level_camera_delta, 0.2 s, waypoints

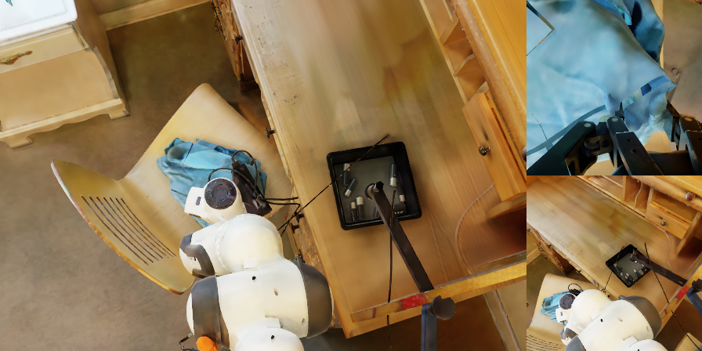R -99 1516 274, -4 100 2, 53 3 -85, 38. Camera 1265, 0 97 25, 100 0 0

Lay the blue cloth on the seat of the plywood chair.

R506503495498499497462
